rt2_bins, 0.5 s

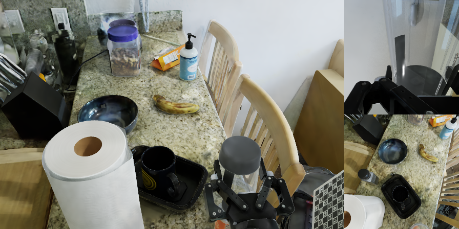R 358 201 216, 47 -85 22, 87 49 1, 77. Camera 321 582 628, 31 -71 -63, -91 -41 0

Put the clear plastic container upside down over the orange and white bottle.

0 128 128 89 129 129 129 149
